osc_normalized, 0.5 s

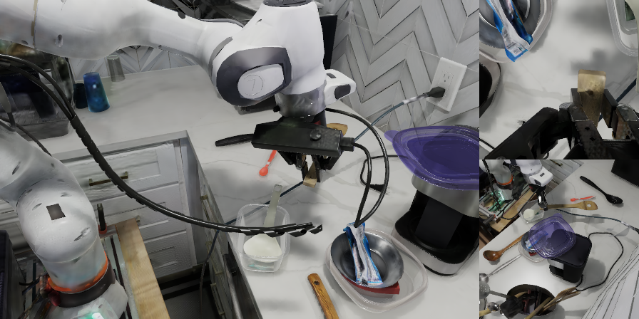R 479 -139 173, 24 -2 -97, -60 79 -16, 25. Camera 118 -554 592, 35 74 -58, 90 -44 -2

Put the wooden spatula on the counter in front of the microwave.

[0.124, 0.437, -0.013, -0.015, -0.026, -0.227, 0.99]
